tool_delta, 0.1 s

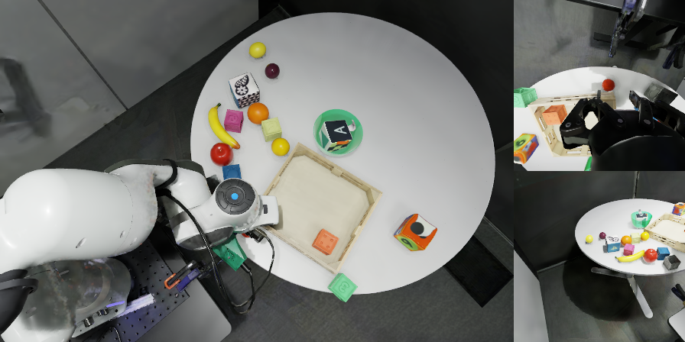R -47 952 137, 0 100 -2, -76 1 65, 68. Camera 1063, -1 95 30, 100 1 0

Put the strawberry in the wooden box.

R496492510500498500499
